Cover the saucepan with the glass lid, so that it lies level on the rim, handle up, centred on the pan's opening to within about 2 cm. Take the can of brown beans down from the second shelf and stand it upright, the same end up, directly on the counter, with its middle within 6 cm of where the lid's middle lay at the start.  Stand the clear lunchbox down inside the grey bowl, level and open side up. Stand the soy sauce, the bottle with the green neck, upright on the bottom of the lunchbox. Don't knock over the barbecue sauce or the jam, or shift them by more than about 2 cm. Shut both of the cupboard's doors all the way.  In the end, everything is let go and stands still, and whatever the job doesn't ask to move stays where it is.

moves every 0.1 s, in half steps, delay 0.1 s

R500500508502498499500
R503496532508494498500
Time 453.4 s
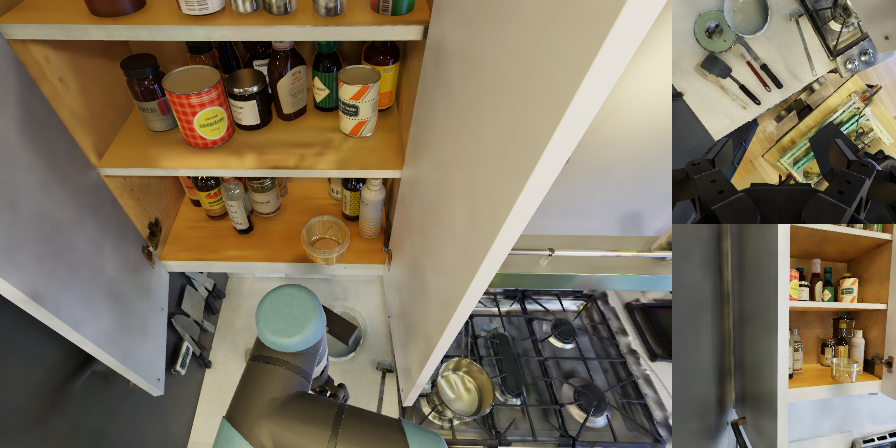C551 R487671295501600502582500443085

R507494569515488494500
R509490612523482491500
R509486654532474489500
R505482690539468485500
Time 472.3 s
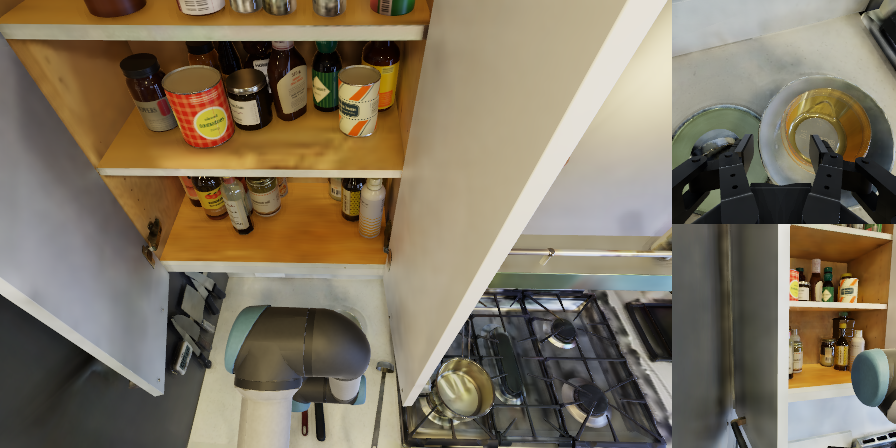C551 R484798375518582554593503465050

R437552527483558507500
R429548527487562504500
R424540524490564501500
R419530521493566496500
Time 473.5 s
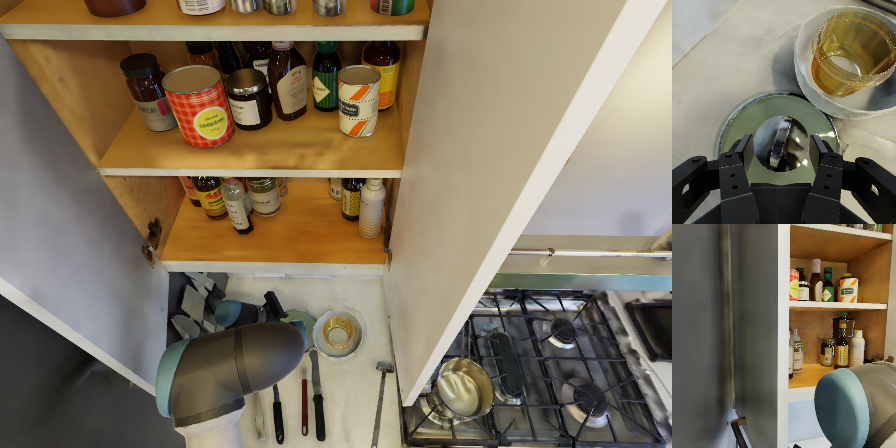C551 R457804383550583525547498412050

R461490501507518490500
R475496499505512494500
R485500498503506497500
R493504498
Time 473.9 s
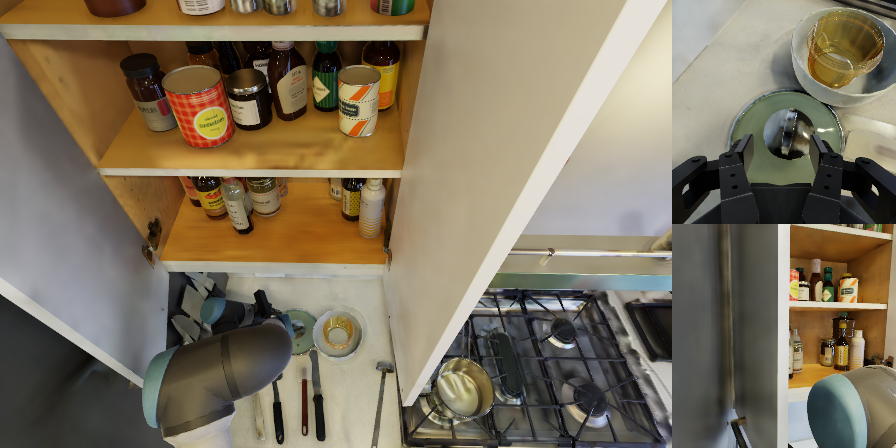C551 R452801384556579523539500408050

R498506499
R499508498
R499508498
R499506498
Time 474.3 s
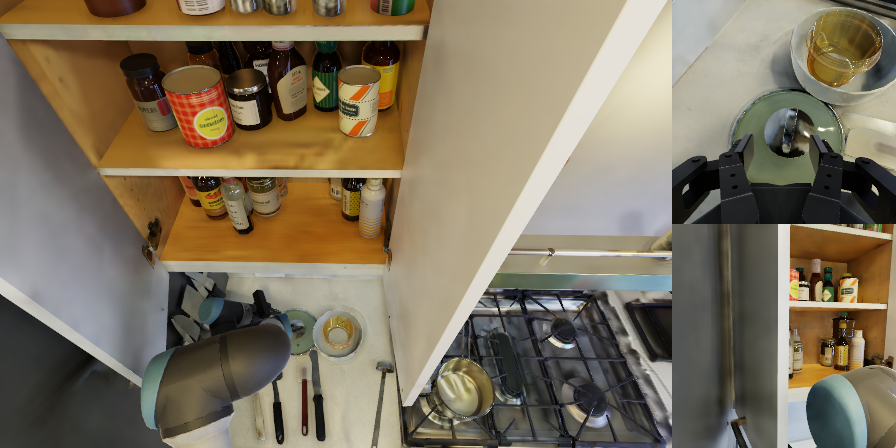C551 R451801383557579523538500408050

R499504498
hold
hold
hold
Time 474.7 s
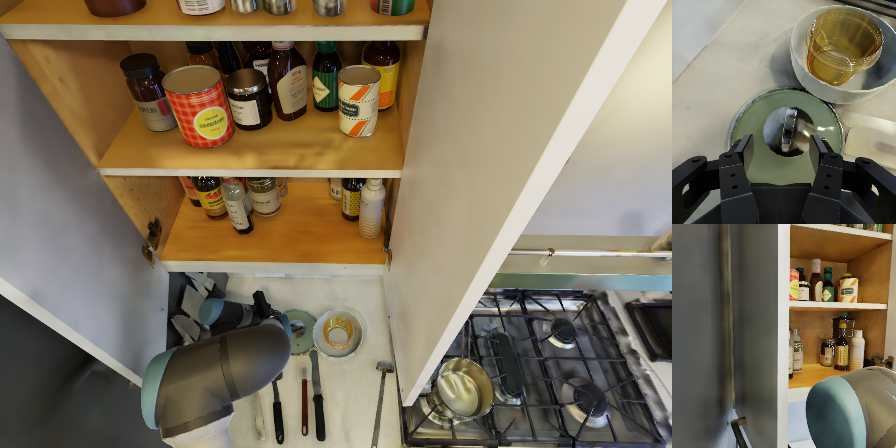C551 R451802383557579523538500408050

hold
R525528507
R571584517
R595610520
R587598519
R562570511
R537540506
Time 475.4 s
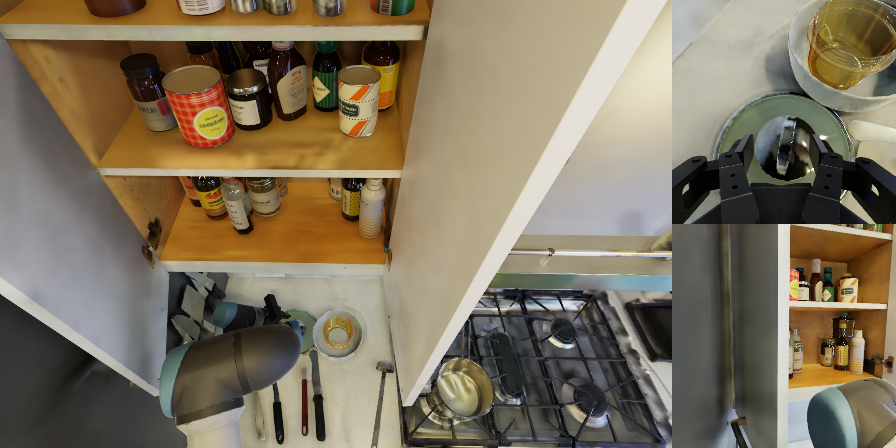C551 R460812385557579524538500408050

R520520503
R509510502
R505504503
hold
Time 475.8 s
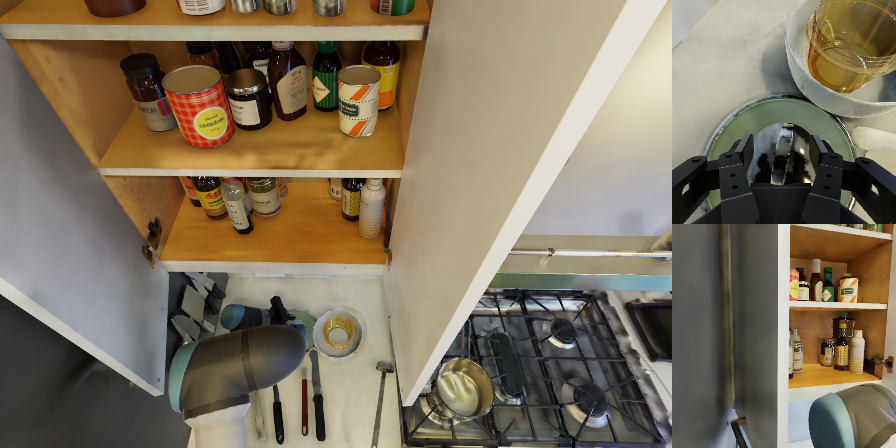C551 R463816386557579524538500408050

hold
hold
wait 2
R499498498499500498460
R499498498499500498460
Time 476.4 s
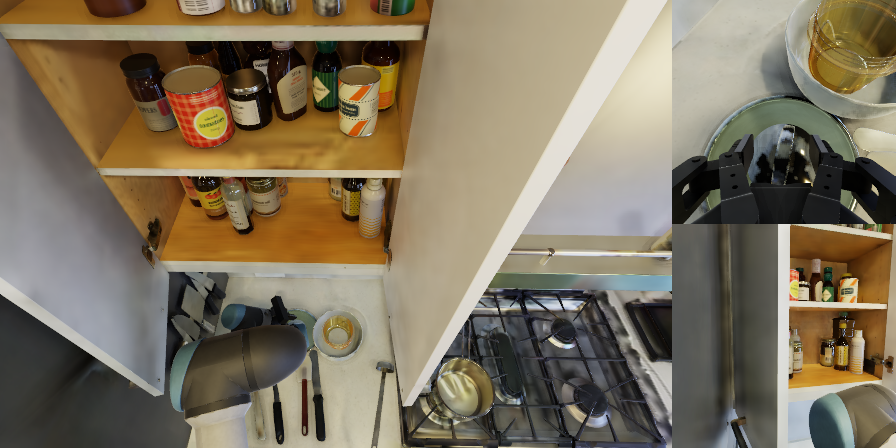C551 R463816386557579523538500408050

R499498498500500500460
hold
R498498501500500500463
R498498501500500500477
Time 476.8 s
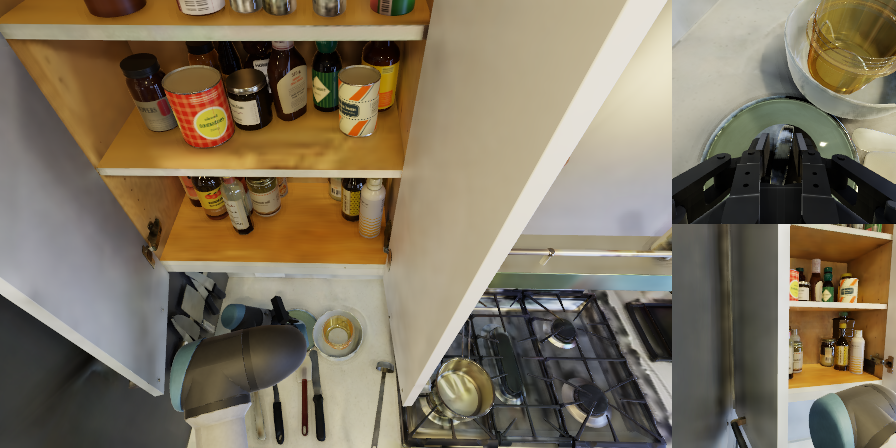C551 R463816386557579523538500408018

R498498501500500500488
R498498501500500500487
R500498500500500500487
R501498502
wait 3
R487490504
R475482507
R463470511
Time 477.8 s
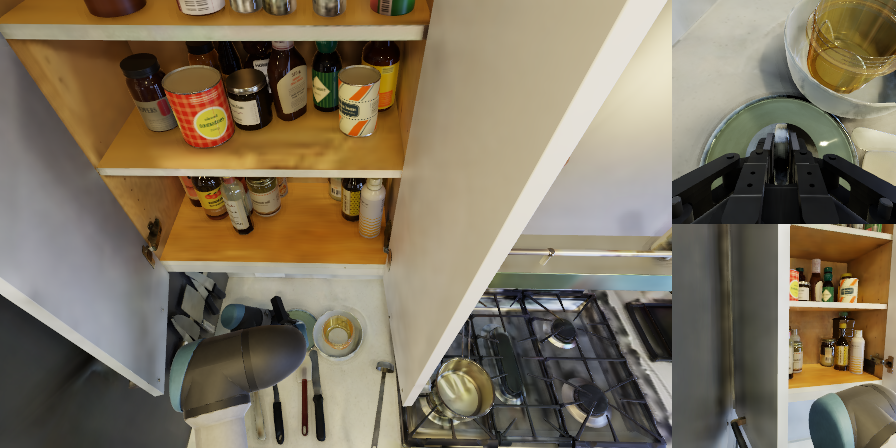C551 R463816386557579523538499408013

R456460513
R460446512
R465436510
R476422509
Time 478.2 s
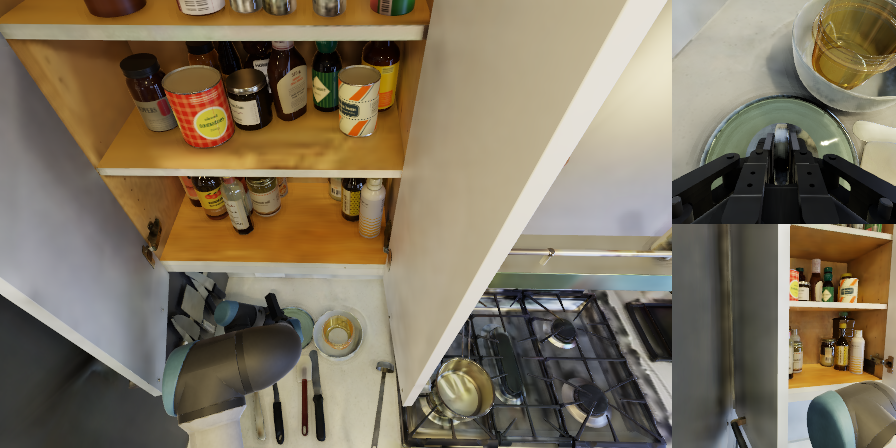C551 R458812387557579523538499408013

R485410506
R492406502
R498404501
R500426500
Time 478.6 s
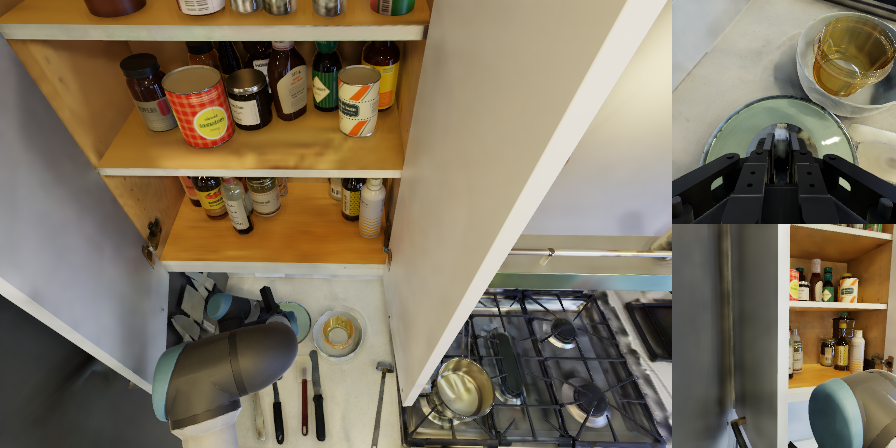C551 R456802388557579523538499408013

R499450498
R499472498
R499486498
R501494498
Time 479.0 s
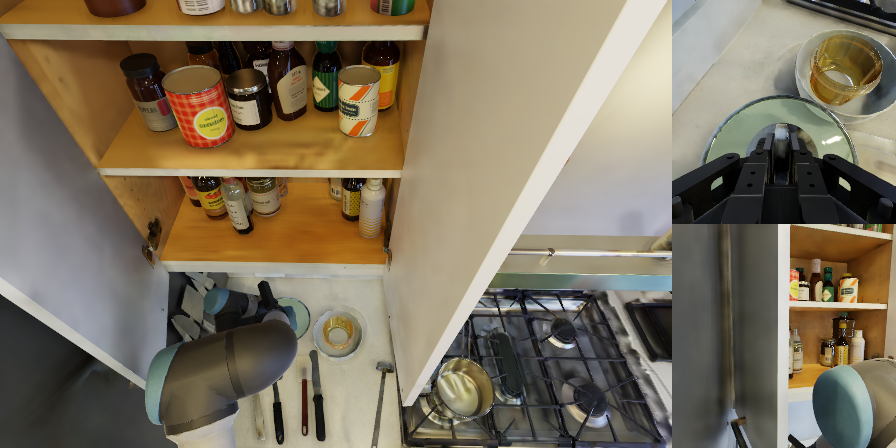C551 R456795388557579523538500408013

hold
hold
hold
hold
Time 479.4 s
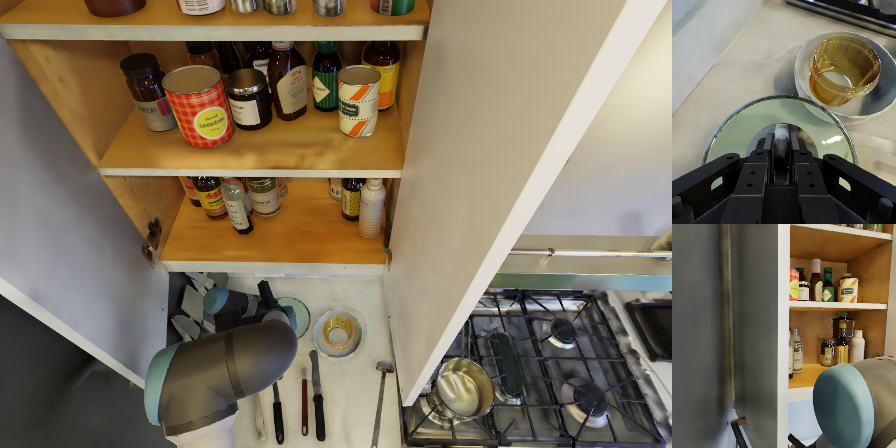C551 R456794387557579523538500408013

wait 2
R500500500
R503496495499496502490
R509494487495492504490
R514488477492484507490
R522482467488478508490
R527476457484470511490
R532470445483464513490
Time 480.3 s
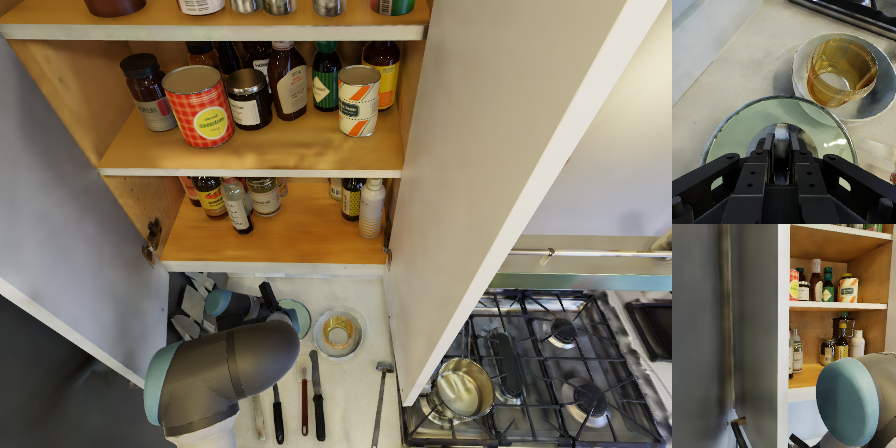C551 R457793385554581524543498410013

R535462434481456514490
R538456422482450516490
R537448412484444515490
R536440402485438515490
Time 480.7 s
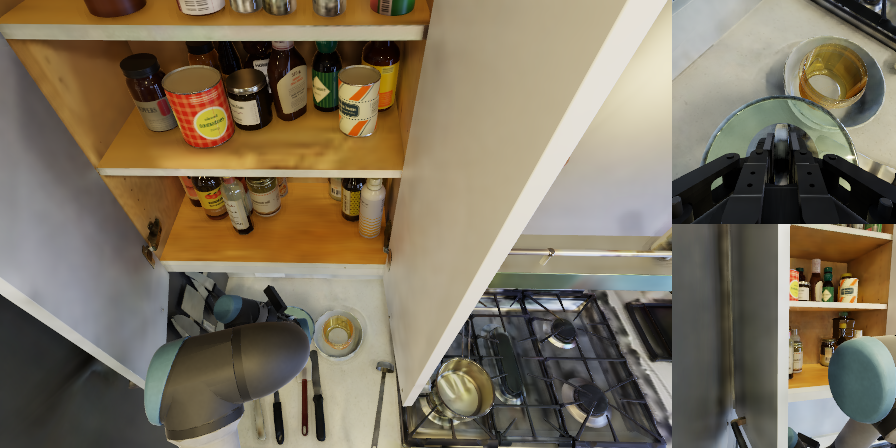C551 R461789377545585526558494419013

R533432392487434514490
R531424383491430511490
R526418374495426510490
R522412367498422509490
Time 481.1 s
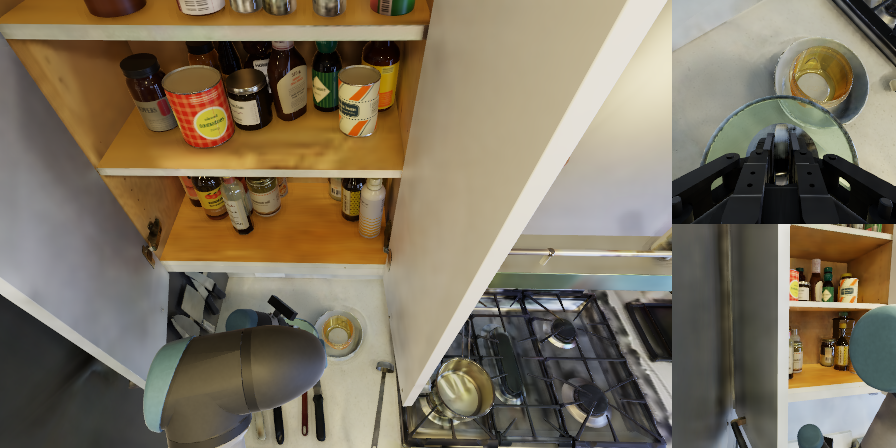C551 R465781365532589531578494438013

R516408360502420506490
R511404357505420503490
R504402355508422500490
R498402357512424497490
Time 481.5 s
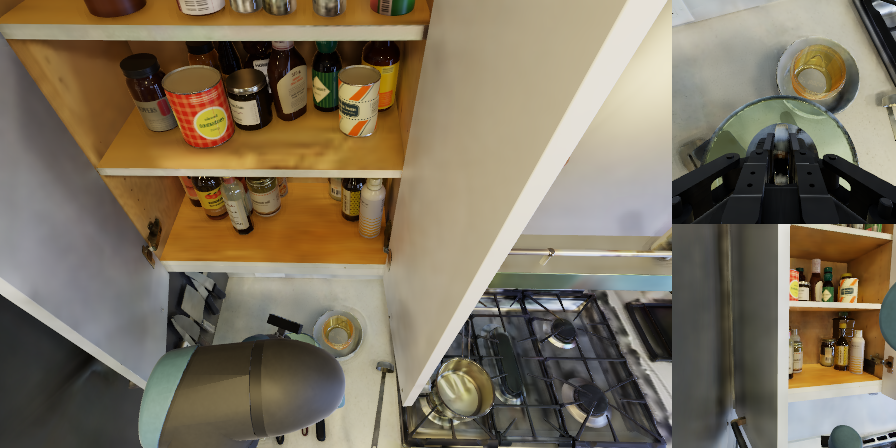C551 R468770348518590540594496466013

R494404358515428496490
R490406363517430493490
R488412370519436493490
R485418382518442491490
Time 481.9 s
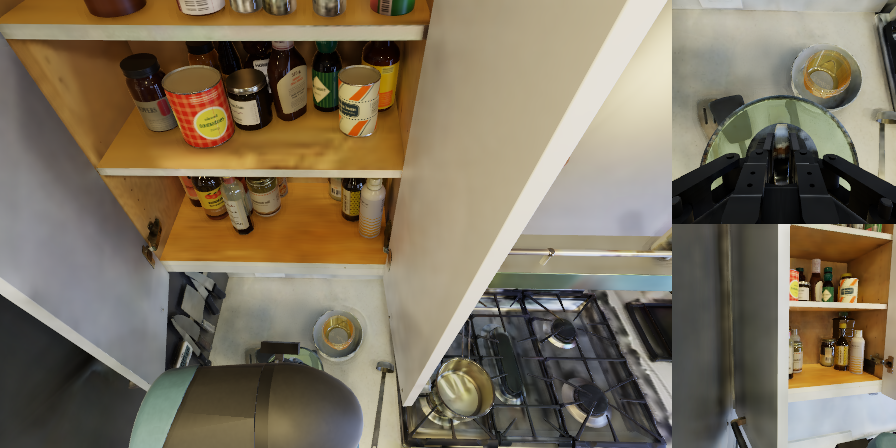C551 R467758331506587548600496496013

R484426394518450491490
R484438409516458491490
R485450427512466492490
R489464447509474495490
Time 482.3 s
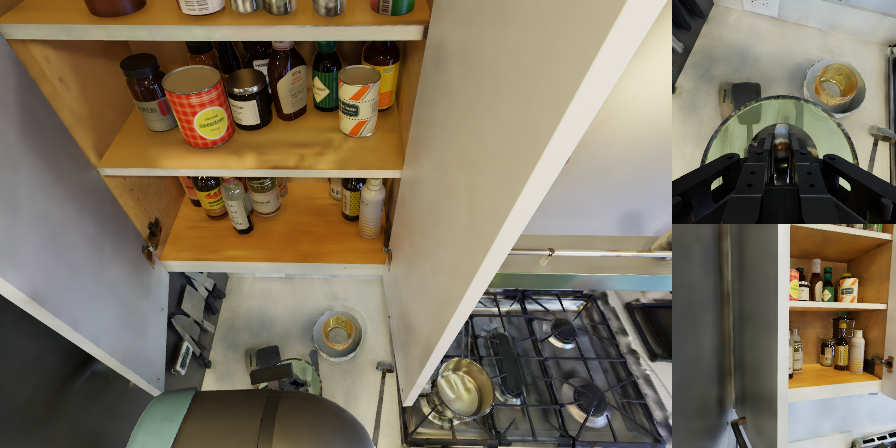C551 R465749318497583555598492517013

R492476467505484496490
R496488480504490499490
R497494490
R499498496
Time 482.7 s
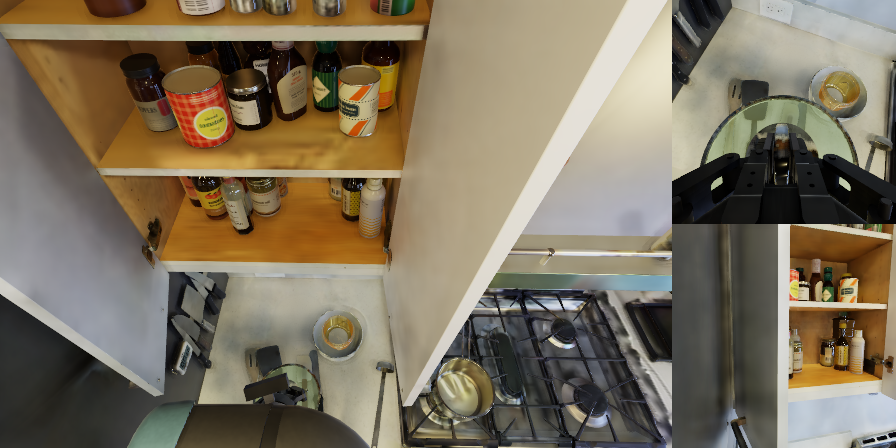C551 R464745313494582557596489525013

hold
hold
R504504501498500499490
R517514501494498500490
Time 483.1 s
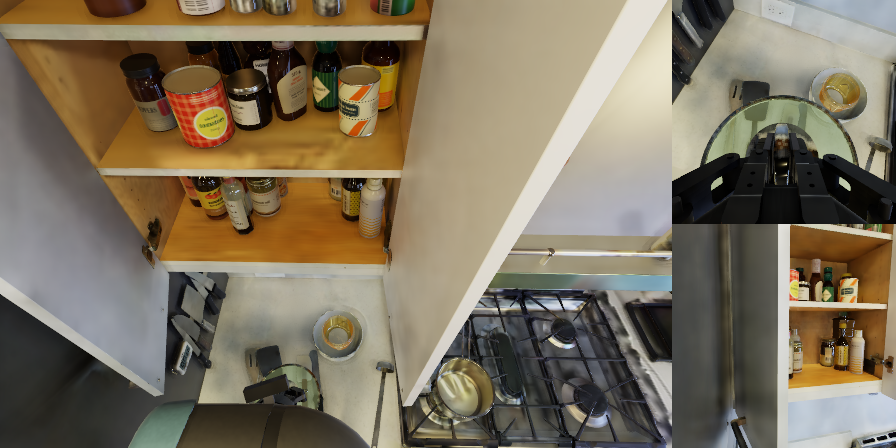C551 R464745313494581558596489526013

R538526502489498499490
R563538503483496499490
R585552500477494500490
R607564496472492504490
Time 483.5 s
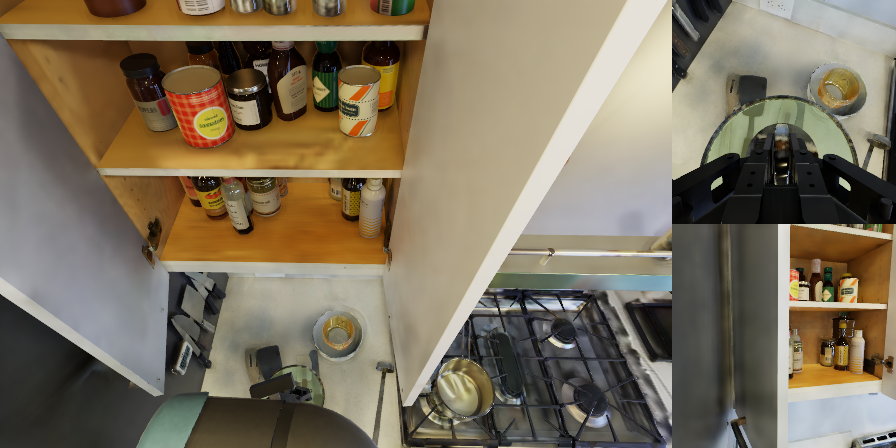C551 R468747313494584555596489527013

R622570490472490510490
R632572483473488516490
R636568475478490523490
R639560470484490530490
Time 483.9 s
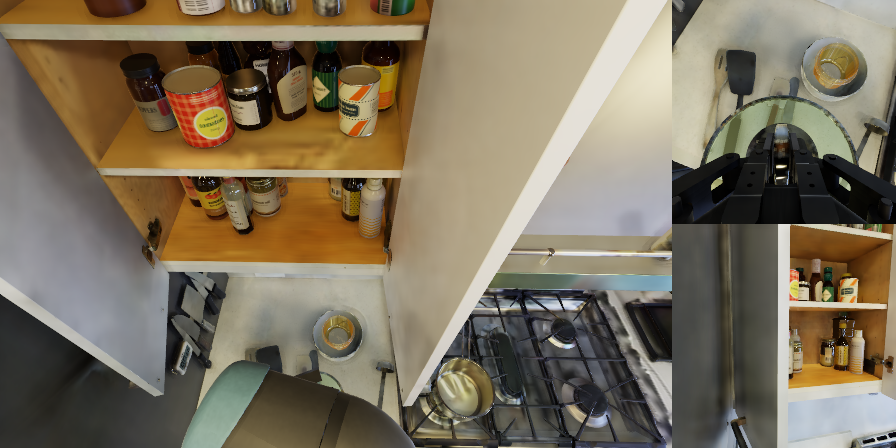C551 R483755312489589545595495532013

R636550467491494534490
R632540466500496537490
R625528466511500537490
R620516468519504536490
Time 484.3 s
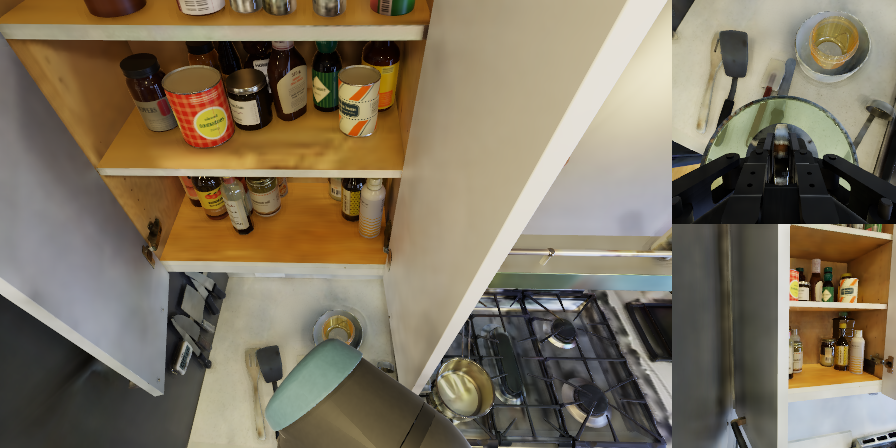C551 R499762309477589540593509535013

R613508472524508533490
R603500474527510528490
R589494478527512521490
R574492483525512516490
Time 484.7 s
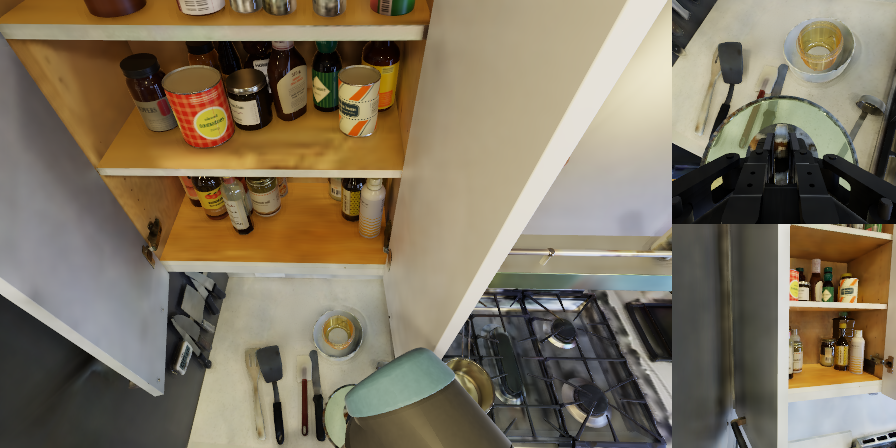C551 R514763306466581548592518534013

R552494487520510511490
R533496491513506509490
R517498495508504506490
R507500496
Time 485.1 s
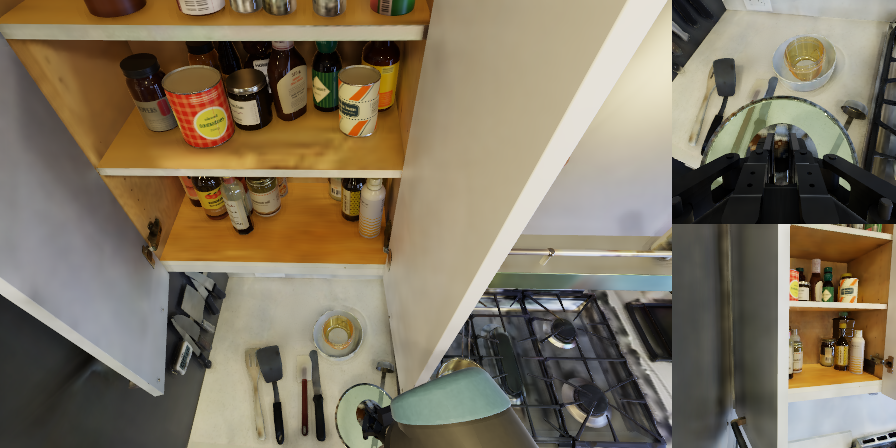C551 R521762304464575556593520532013

hold
hold
hold
hold
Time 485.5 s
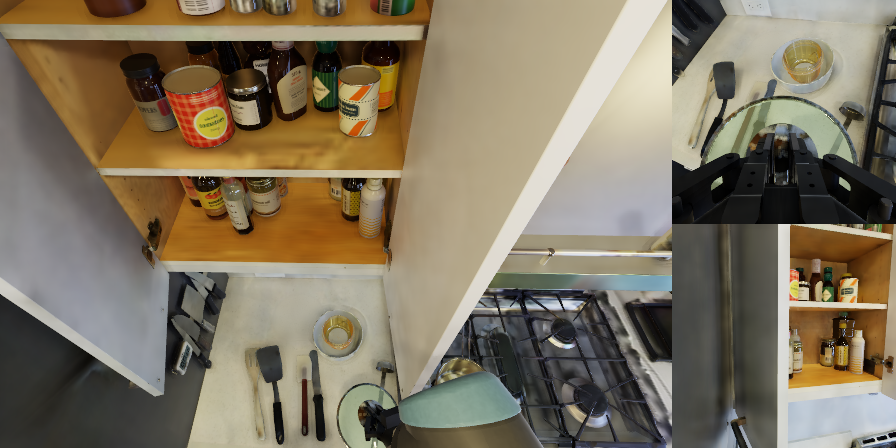C551 R522762304464573558593520532013

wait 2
R521504507498502499490
R576514526496508493490
R656528551494518485490
R741538578491530477490
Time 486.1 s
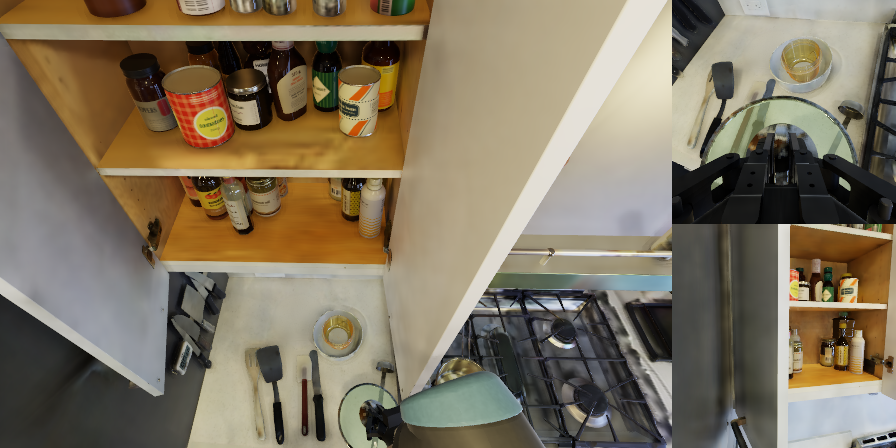C551 R525762304465574557593521531013

R714532569494526479490
R760530585495534476490
R696520564497526482490
R733516578498532480490
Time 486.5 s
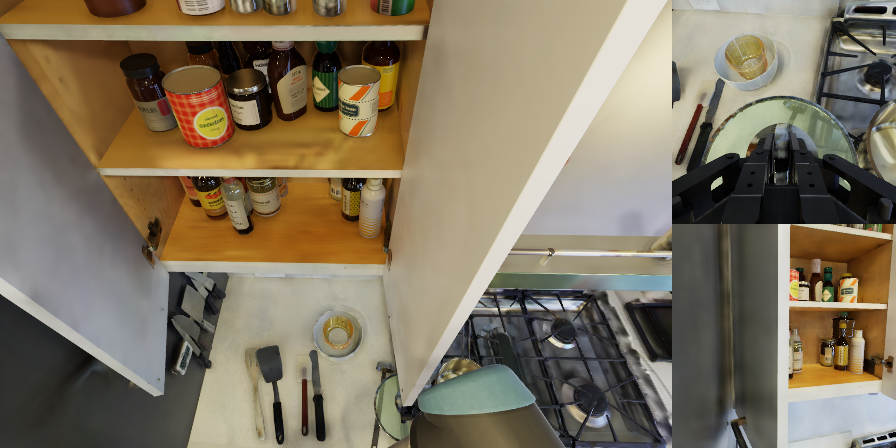C551 R551767313478578558597514519013

R752510587500536477490
R706506572501530481490
R700500571503530480490
R658496556504524484490
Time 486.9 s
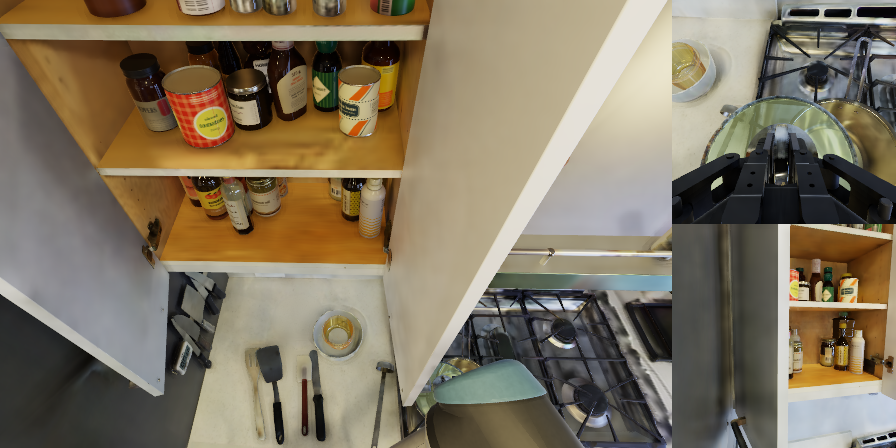C551 R578769322492580560600506506013

R612496541503516489490
R572496527502510493490
R540496516501506496490
R521496508
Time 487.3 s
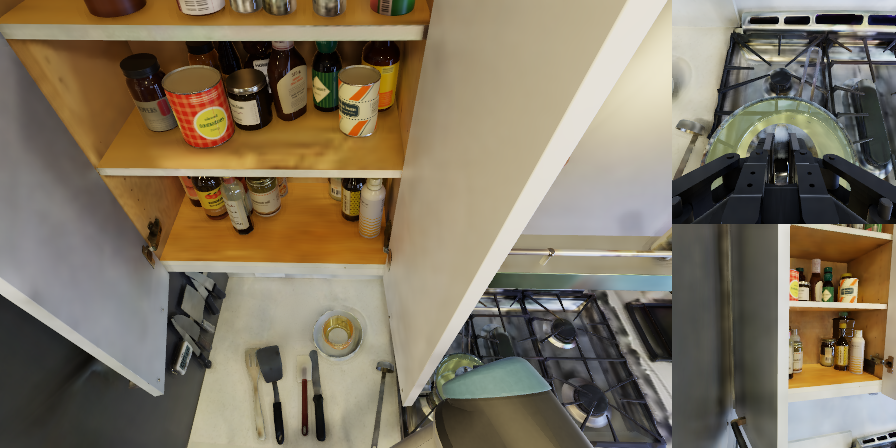C551 R593769327500579561600501498013

R512496505
R507498504
R505498503
R504498501
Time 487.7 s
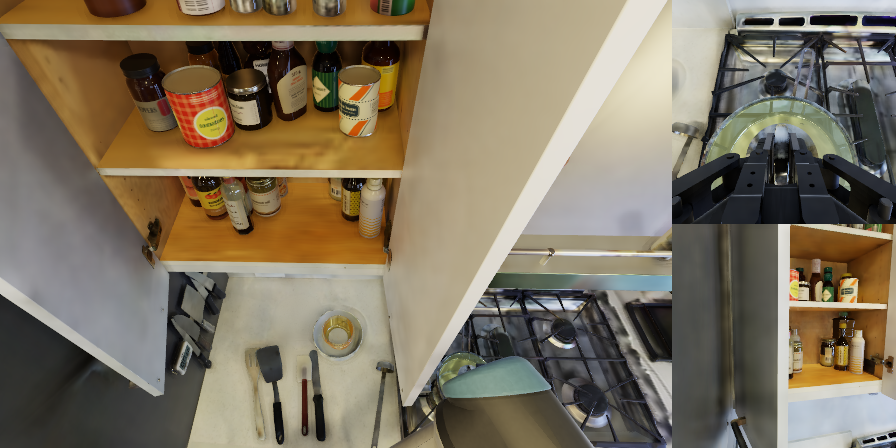C551 R595768328501579561600501497013

hold
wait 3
R500520500
R500558500
R498576499
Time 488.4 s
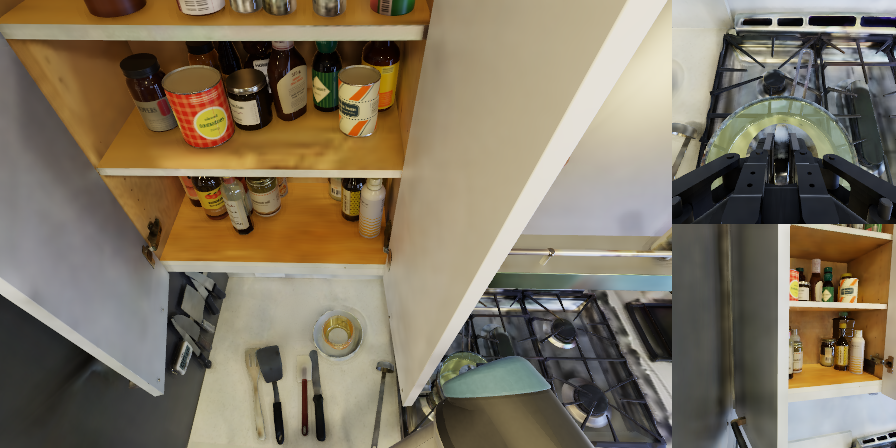C551 R595769328502579561600500497013

R498568499
R498550499
R500528500
R500516500
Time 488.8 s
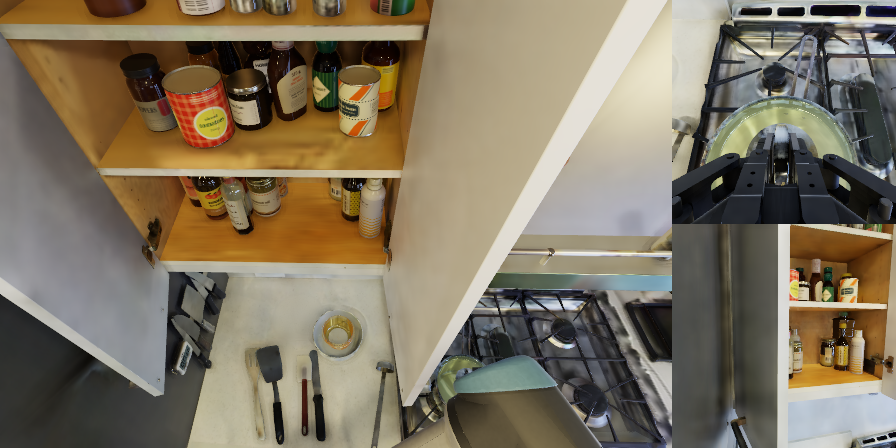C551 R595777328502579561600500497013

R500508500
R500504500
hold
hold
